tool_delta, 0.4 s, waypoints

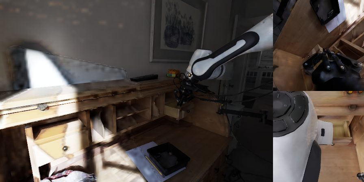R 273 259 806, -22 94 25, -96 -25 10, 10. Camera 539, 0 21 98, 100 0 0

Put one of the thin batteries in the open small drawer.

R389461506496477443490
